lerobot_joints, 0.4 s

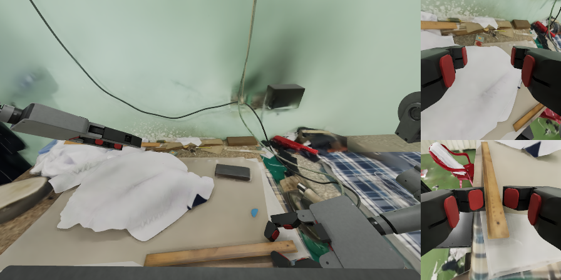R joints 20 87 -111 -105 80 -74 4, 312 -197 33, 1 81 -58, 100 -2 -1, 3. L joints -94 32 83 -112 -143 46 -2, 610 350 247, 53 -48 -70, -36 -87 34, 106. Torso joints 513. Base. Camera 131 -1 608, 82 1 -58, 1 -100 0
{"right_j1.pos": 20.1, "right_j2.pos": 87.2, "right_j3.pos": -110.8, "right_j4.pos": -105.1, "right_j5.pos": 79.9, "right_j6.pos": -74.0, "right_j7.pos": 3.7, "right_grip.pos": 3, "left_j1.pos": -94.0, "left_j2.pos": 31.7, "left_j3.pos": 83.0, "left_j4.pos": -112.3, "left_j5.pos": -143.2, "left_j6.pos": 45.7, "left_j7.pos": -2.3, "left_grip.pos": 100, "t1.pos": 513.0, "forward.pos": 0.0, "left.pos": 0.0, "turn_left.pos": 0.0}

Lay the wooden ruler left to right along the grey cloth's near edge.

{"right_j1.pos": 19.4, "right_j2.pos": 86.9, "right_j3.pos": -110.5, "right_j4.pos": -104.9, "right_j5.pos": 80.1, "right_j6.pos": -73.6, "right_j7.pos": 3.2, "right_grip.pos": 0, "left_j1.pos": -94.0, "left_j2.pos": 31.7, "left_j3.pos": 83.0, "left_j4.pos": -112.3, "left_j5.pos": -143.2, "left_j6.pos": 45.7, "left_j7.pos": -2.3, "left_grip.pos": 100, "t1.pos": 513.0, "forward.pos": 0.0, "left.pos": 0.0, "turn_left.pos": 0.0}
